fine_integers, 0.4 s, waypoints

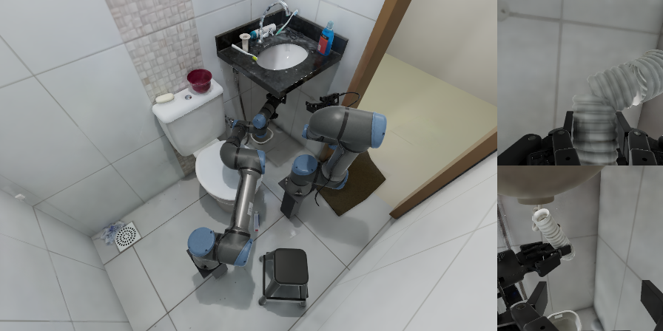R 252 -613 680, 93 -25 -29, -25 -97 0, 87. L 500 -616 591, 35 -93 5, 93 34 -10, 40. Camera -337 315 1570, 44 -34 -83, -62 -78 -1
25185,-61271,68017,23832,-3049,17708,8729,49976,-61629,59097,8486,13745,-10392,4040

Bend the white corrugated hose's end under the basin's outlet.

25193,-61269,68012,23837,-3048,17700,8730,50370,-61466,61024,8296,14048,-11268,13
